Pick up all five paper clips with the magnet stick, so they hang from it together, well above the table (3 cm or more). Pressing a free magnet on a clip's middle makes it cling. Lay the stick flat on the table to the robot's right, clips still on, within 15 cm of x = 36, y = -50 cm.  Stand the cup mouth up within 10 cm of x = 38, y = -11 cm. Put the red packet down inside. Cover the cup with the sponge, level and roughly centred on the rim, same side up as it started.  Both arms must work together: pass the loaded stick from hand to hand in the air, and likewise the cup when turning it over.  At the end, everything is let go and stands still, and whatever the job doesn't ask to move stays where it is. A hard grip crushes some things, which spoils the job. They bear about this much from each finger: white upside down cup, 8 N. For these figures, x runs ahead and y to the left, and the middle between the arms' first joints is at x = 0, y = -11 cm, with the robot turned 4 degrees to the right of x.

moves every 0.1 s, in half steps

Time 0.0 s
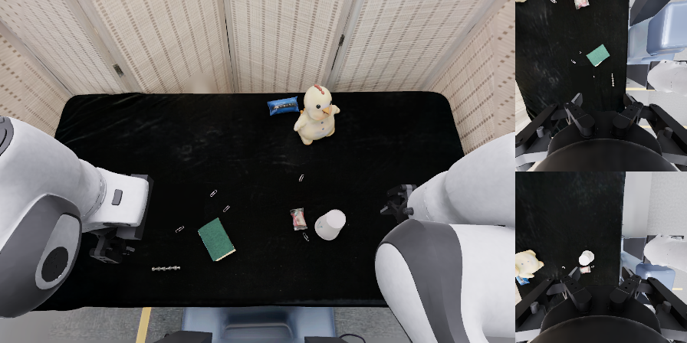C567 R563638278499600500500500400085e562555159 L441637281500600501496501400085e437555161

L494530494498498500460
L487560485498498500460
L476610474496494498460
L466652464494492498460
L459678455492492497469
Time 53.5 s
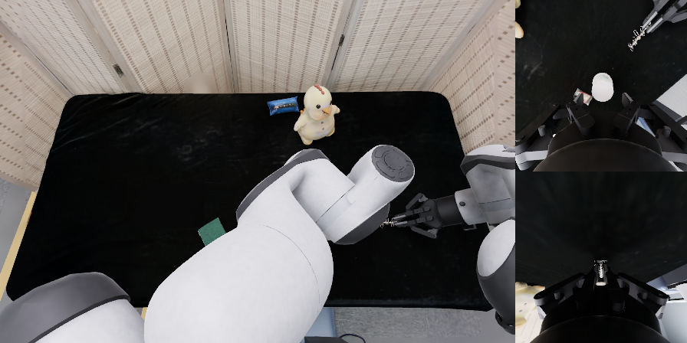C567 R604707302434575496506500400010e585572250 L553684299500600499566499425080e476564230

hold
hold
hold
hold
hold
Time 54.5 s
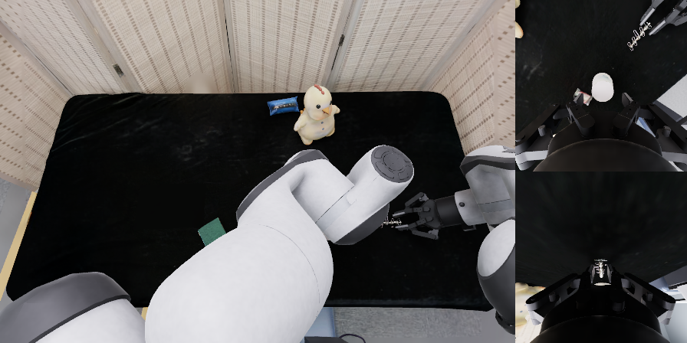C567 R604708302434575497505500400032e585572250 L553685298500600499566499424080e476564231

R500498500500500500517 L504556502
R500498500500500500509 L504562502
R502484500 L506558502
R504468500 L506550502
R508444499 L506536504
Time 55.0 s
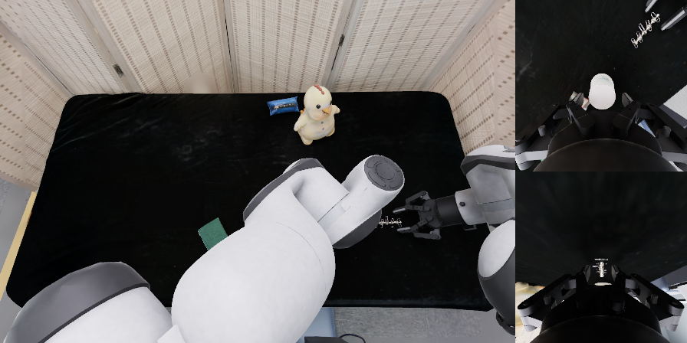C567 R604707303434575497505501400045e585572250 L553694298500600499566499424080e479567233

R512420497 L506522504
R512414493 L506514504
R511416487 L506510504
R505440482492500501500 L506510504
R499462480492500501500 L504510504
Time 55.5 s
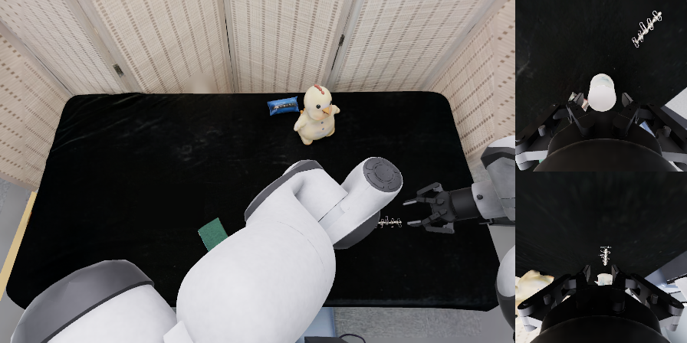C567 R606696305434575500505505400045e584567245 L553695298500600499566499425080e479568233

R497480478490500501500 L504510504
R497490478490500501500 L504508504
R497492480490500501500 L504506504
R499490482490500501500 L504502504
R501490486492500499500 L504498504
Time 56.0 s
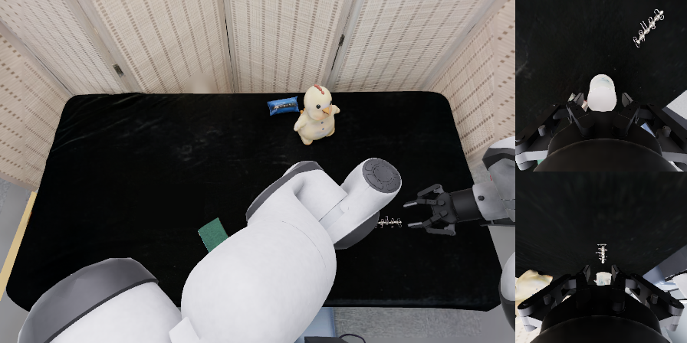C567 R606695303434575499504502400045e584566244 L553696298500600499566499425080e480568234

R501490492 L504498504
R500492496
R498496500
hold
hold
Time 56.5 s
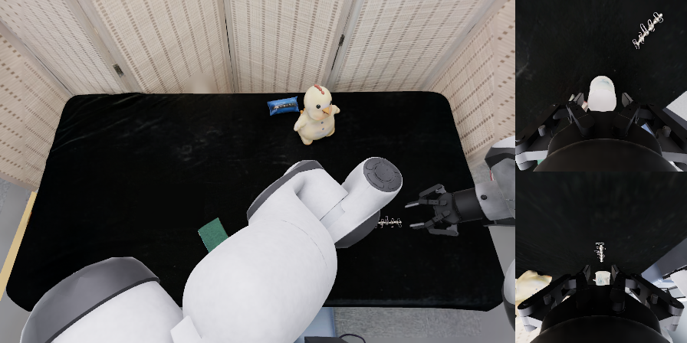C567 R606693303434575498504500400045e584565243 L554696299500600499566499425080e480569234

hold
hold
hold
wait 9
L498500500502500498481
L498500500502500498481
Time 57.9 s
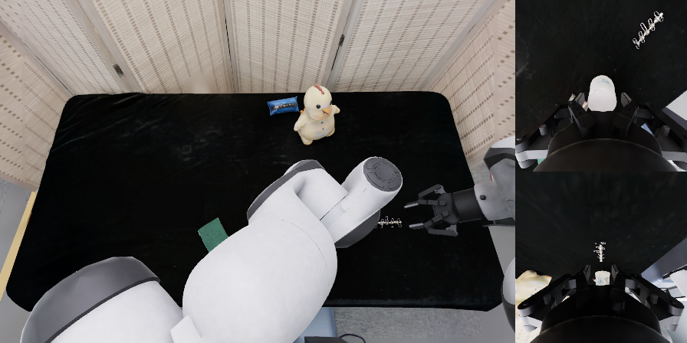C567 R606693302434575497504500400045e584565243 L554696299500600499566499425076e480569234

L500502500502500498484
L500504500502500498493
L500506500
L500510500
L502514500
L502518502
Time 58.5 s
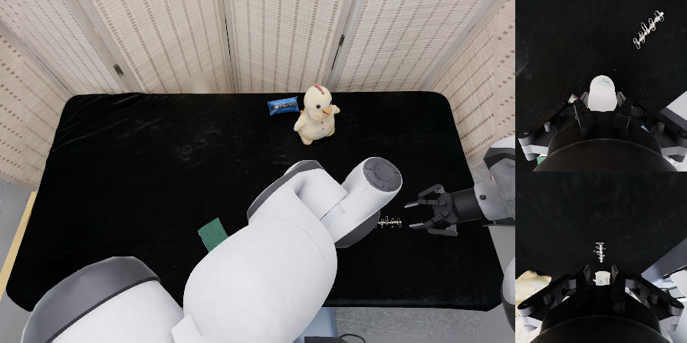C567 R606694302434575497504500400045e584565243 L554696299500600499566499425060e480569234

L502522502
L502524502
L502522502
L502520502
L502520502
L502518502
L502518502
L502518502
L502518502
L502518502
L502516500
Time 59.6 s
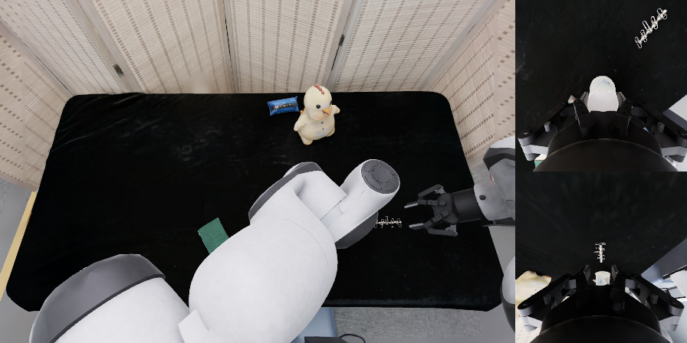C567 R606694302434575497504500400045e584565243 L554698299500600499566499425060e480570235

L502516500
L502510500
L502506500
R498498500 L500490500
R496496500500500502500 L500476500
R470484498499500512540 L496454500501496492500
R442470498499500522540 L490434499501492486500
R394446495499500540536 L474426498502482470500
R358426495499500552528 L456428495501476456500
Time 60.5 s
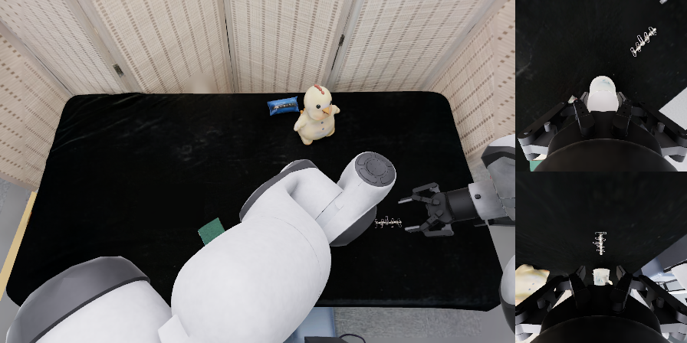C567 R597691302427568496505499400069e583565243 L555692301510600499571493430060e477567234

R334410491498500560520 L435438488498472444500
R326398487498502564512 L419446483496470438500
R325392485498504564500 L415452481496472442500
R381416486499504546500 L425460481499480456500
R383416485499504546500 L431462480499482460500
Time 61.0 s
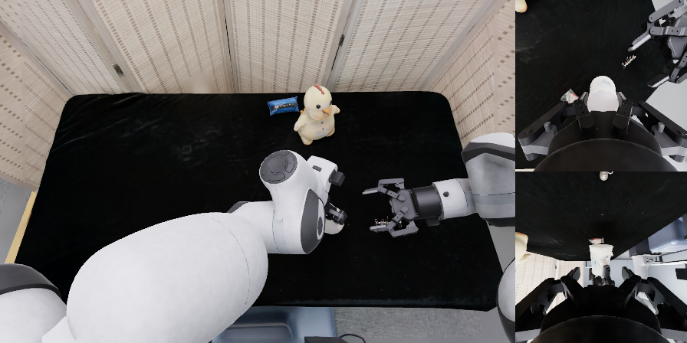C567 R567678302408538493507500400085e581564242 L546685301547588499575460448060e462559232

R427434487500504534500 L451466483500486468500
R403422488499504542500 L447460485497482456500
R380412488499504550500 L439454486490478441500
R373408488499504552500 L429446485482476429500
R377416486499504548500 L419440489479476422500
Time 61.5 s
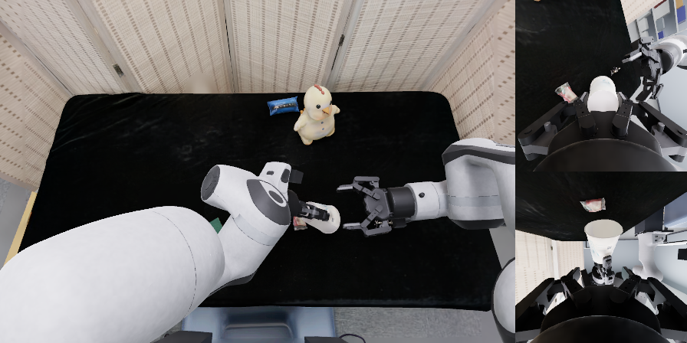C567 R547667301401512494506499400085e579563242 L537680300575566501563430467060e453555230

R415434487500504534500 L416438493477478420500
R449450489503504522500 L418438491475480420500
R474462492503504512500 L423440487471482420500
R486466497503502508500 L427444487469486420500
R488468497504502506500 L441456488472490430500
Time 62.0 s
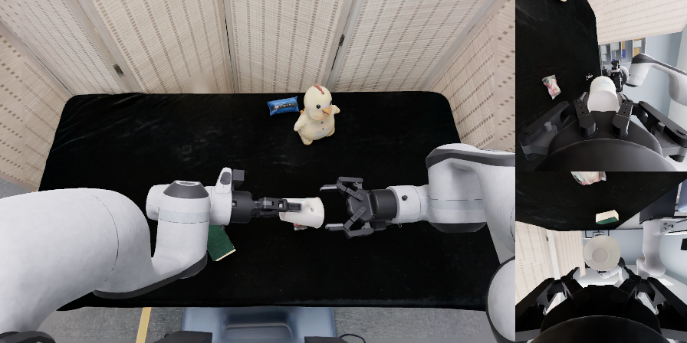C567 R538663299400502495505499400085e578563242 L522669299598521503521403492060e443555234

R486468497504502506500 L450468493476494438500
R484470497504502506500 L472482492487496459500
R484472495504502504500 L489492491495500478500
R484474495 L499496492501502490500
R486474497 L503492492504504494500
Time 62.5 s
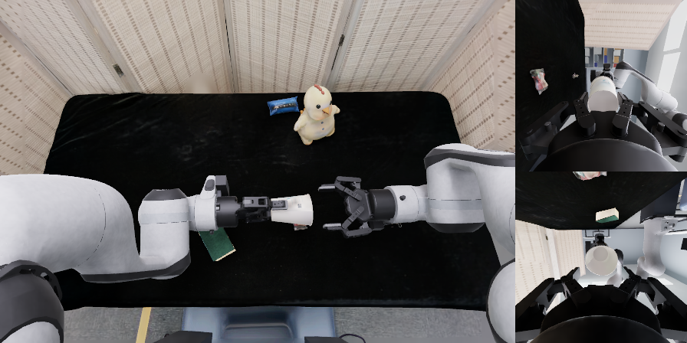C567 R537663299400501495505499400085e578563242 L517667299600501506501400503060e438560242

R488476497 L502492496506502496500
R490476497 L502494496506502498500
R492478497 L500496496
R492478497 L500498496
R492478497
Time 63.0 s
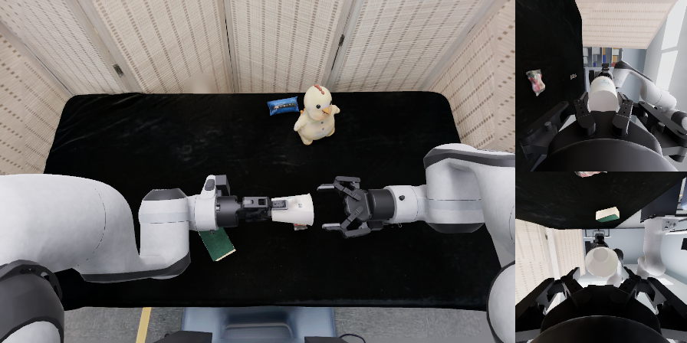C567 R536662299400501495505499400085e577562241 L517666299600499505499400500060e438560242

R494480498
R496486498
R500492498
hold
hold
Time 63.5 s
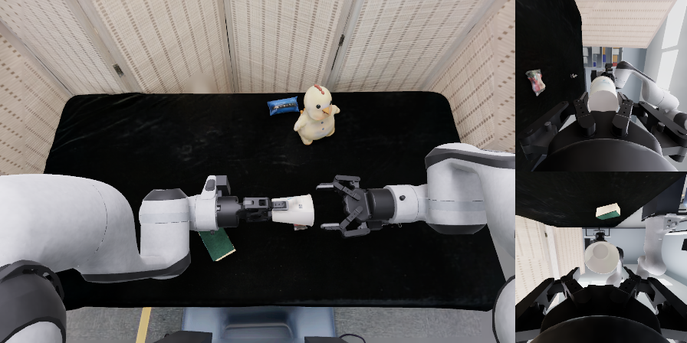C567 R535659299400500495505501400085e577561239 L518666298600499505499400500060e438560242

R504504502
R504504502
R504502502
R502502502
hold
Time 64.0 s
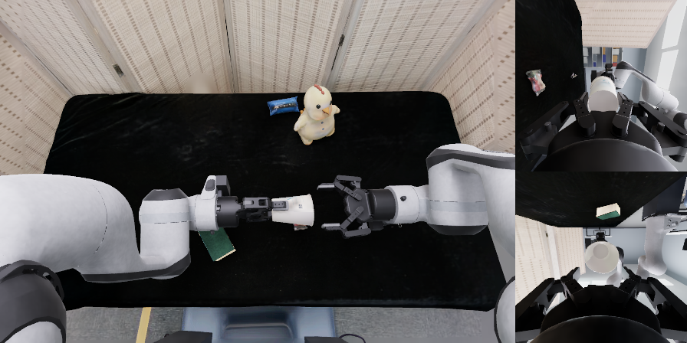C567 R535659299400500496504501400085e577561239 L517666298600499505499400500060e438560242

hold
hold
R500504502
R500504502
R502504502
R502504502
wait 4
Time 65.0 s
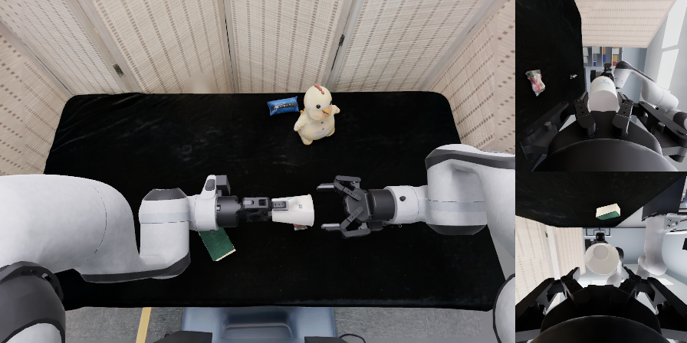C567 R535660299400500496504500400085e577561240 L517666298600500505500400499060e438560242

hold
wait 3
R494500500
R486500499
R476502498
R468504498
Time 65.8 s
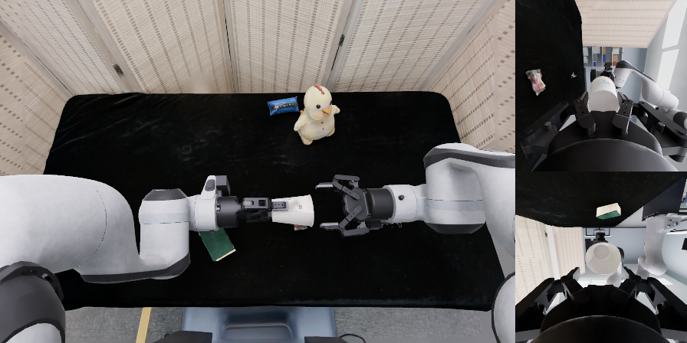C567 R534660299400500495505501400085e577561240 L517666298600500505500400500060e438560242

R462510498
R458516495
R454524493
R452528493
R452528495
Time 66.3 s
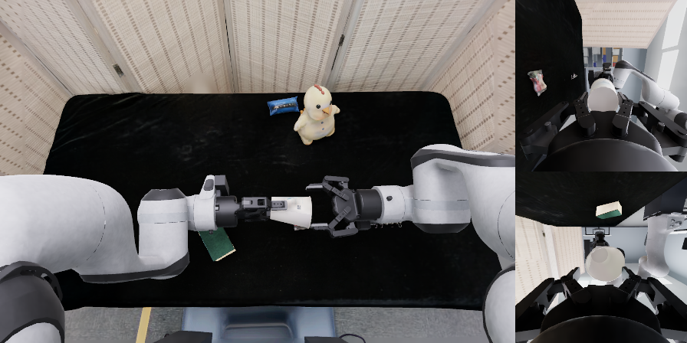C567 R528662299400499495505501400085e576562242 L516666299600500506500400500060e438560242

R452528495 L504500496
R458524497 L508498495
R462520500 L508498495
R474514496 L506498496
R484510497
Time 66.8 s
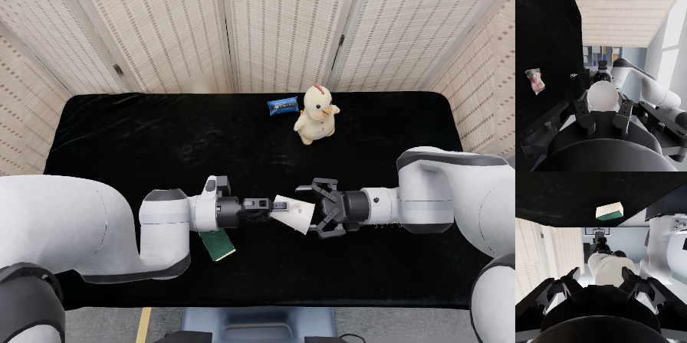C567 R523665299400499495505501400085e574563243 L518666298600500504500400500060e438559242

R492506495 L496500504
R494506496 L496500504
R494504496 L496502504
R494504496 L496502504
R492504495 L496502504
R494502496 L496502504
R496500496 L496502504
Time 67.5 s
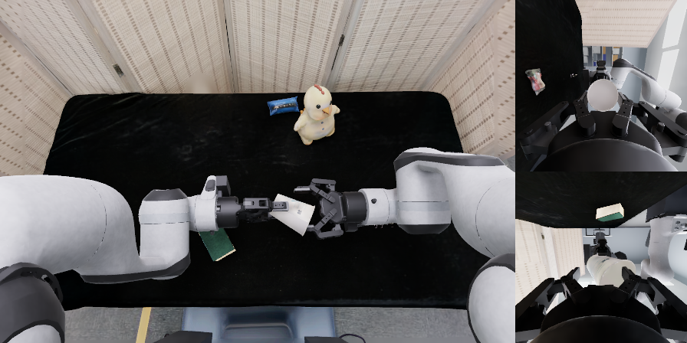C567 R522666299400499495505500400085e574563244 L517666298600500505500400500060e438559241

R500498496
R502496496
R502494498
R502494500
R500496500
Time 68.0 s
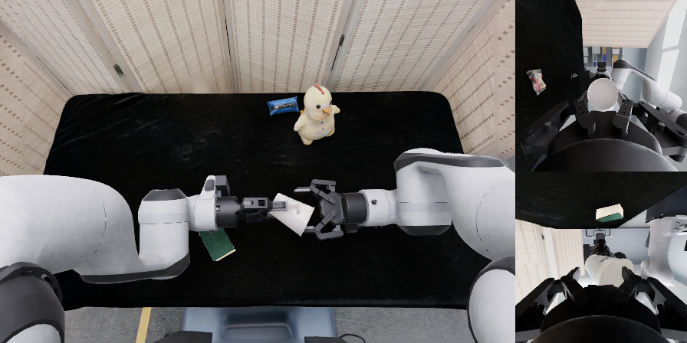C567 R522666299400500496504501400085e573563243 L517666298600500505500400500060e438559241

hold
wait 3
R510502503
R518500503
R532500504
R544500507
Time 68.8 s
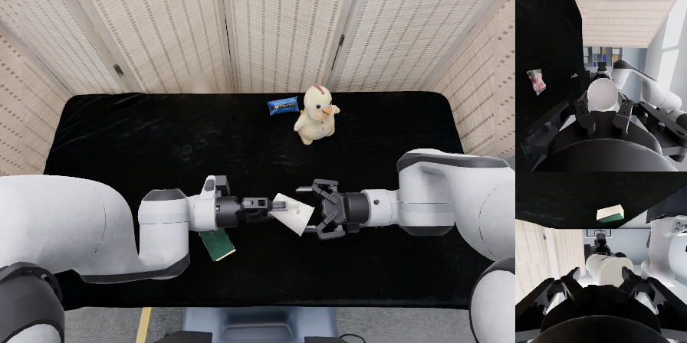C567 R523666299400501497503501400085e574562242 L517666298600500505500400500060e438559241

R550498503498502500500
R554494497498504500500
R547488485498518496500
R538482472499530492500
R527474460499544492500
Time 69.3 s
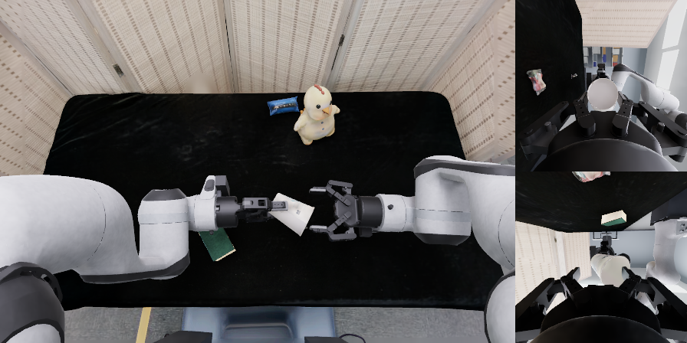C567 R531666300400504505495500400085e575561240 L517666298600500505500400500060e438559241

R517468453500554494500
R513464449502560500500
R513462447504562504500
R511464455505552508500
R510464463505542508500
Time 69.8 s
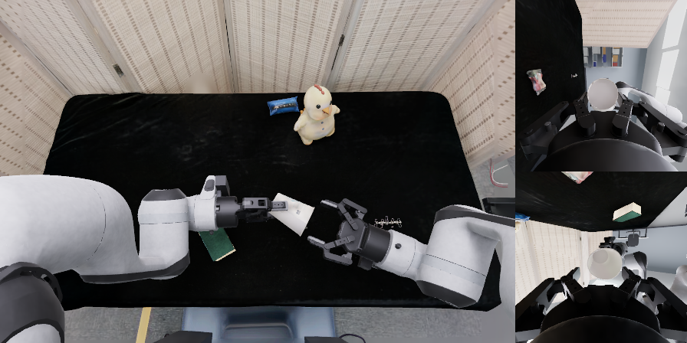C567 R532662292409503541459499409085e572551221 L517666298600500505500400500060e438559241

R507468478506528506500
R506470494506516502500
R508476503504508500500
R509482509504506500500
R509488509
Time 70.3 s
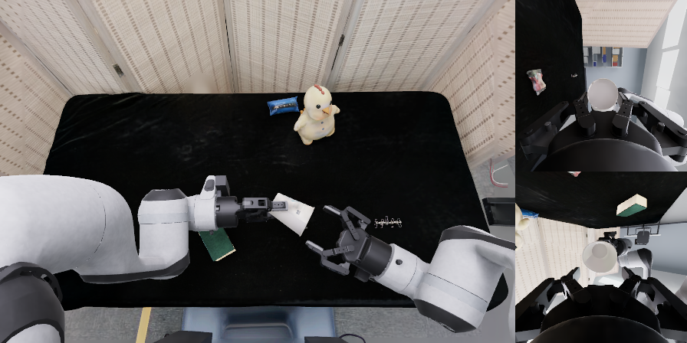C567 R532659289413500549451500413085e571549214 L517666298600500505500400500060e438559241

R507492508
R508492506
R508492506
R508492506
R506494504
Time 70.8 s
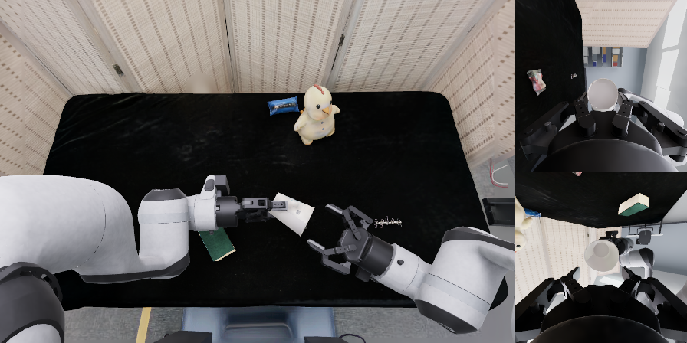C567 R533658290414500550450500414085e571549213 L517666298600500505500400500060e438559241

R502496504
hold
hold
hold
hold
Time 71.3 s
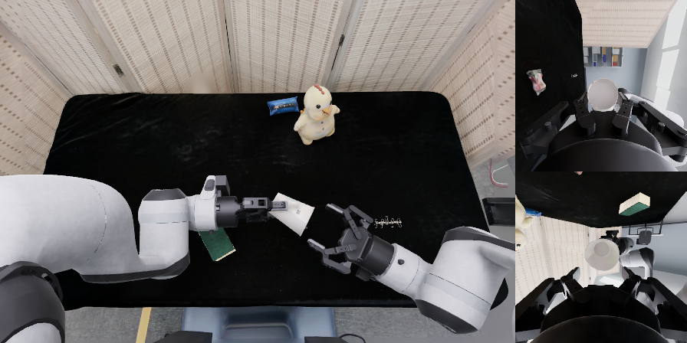C567 R533658290414500550450501414085e571549213 L517666298600500505500400500060e438560242

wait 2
R494500504
R490500505
R479500509
R471500510
R465504512
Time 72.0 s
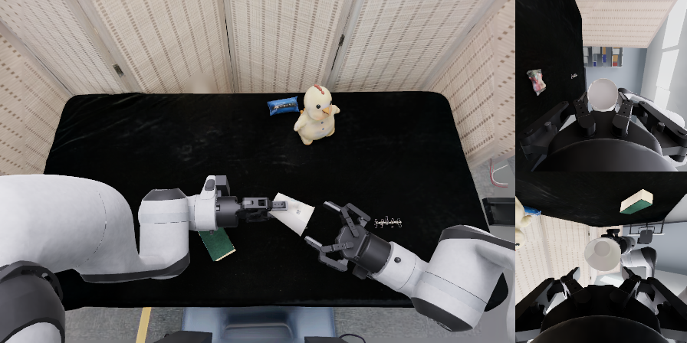C567 R532657291414499551449500414085e570549213 L517666298600500505500400500060e438560242

R461508512
R463516514
R465526514
R467536516
R469544518
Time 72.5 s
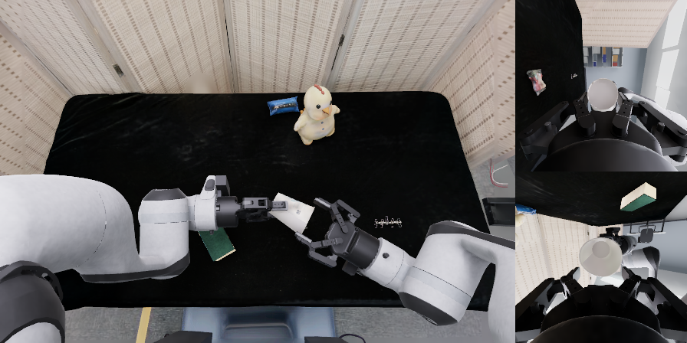C567 R526657293414498551449499414085e568549214 L517666298600500505500400500060e438560242

R471548518
R471550516500496494500
R475544514500496494500
R479538513500496494500
R485530509
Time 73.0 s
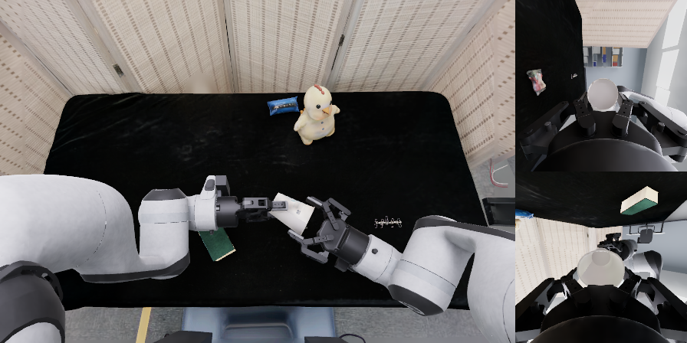C567 R523662295414499551449498414085e569551221 L517666298600500505500400500060e438560242

R488524505
R490522503
R490520503
R490520501
R492520501
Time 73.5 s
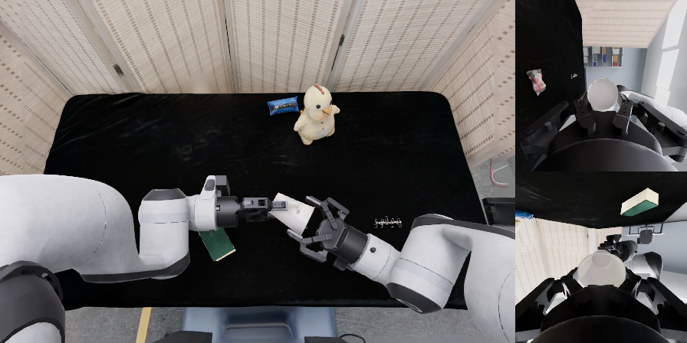C567 R522663296414500550450499414085e569551223 L517666298600500505500400500060e438560242

R492516501
R496512502
R500506502
R504502502
R506500500
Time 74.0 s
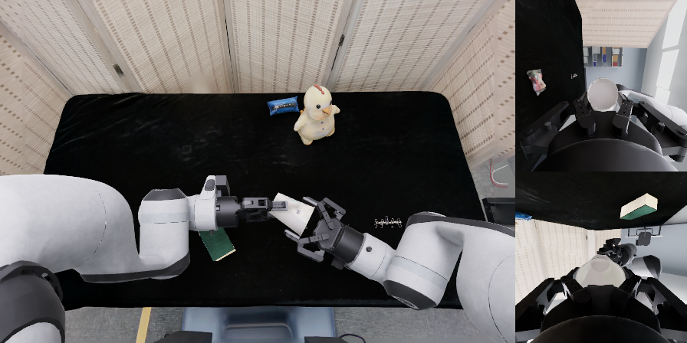C567 R521665296413501550450500413085e568552225 L517666298600500505500400500060e438560242

R504498500
R502496498
R498496498
R498496498
R498496498
R498496498
R500496498
R500496498
R500496498
R500496498
R500496498
R500496498
R500496498
R500496498
R500496498
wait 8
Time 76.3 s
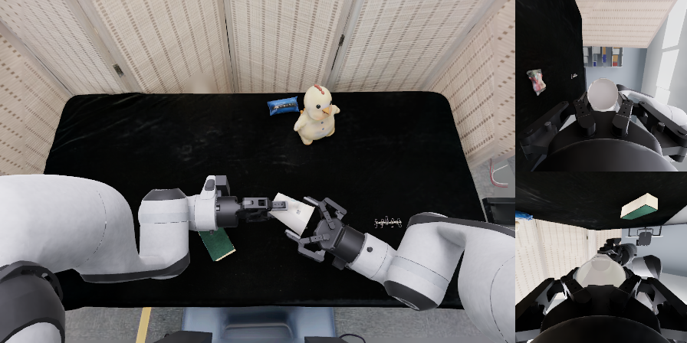C567 R521665296413501550450501413085e568552224 L517666298600500505500400500060e438560242

R500500500500500502485
R500500500500500502485
R500500500500500502489
hold
hold
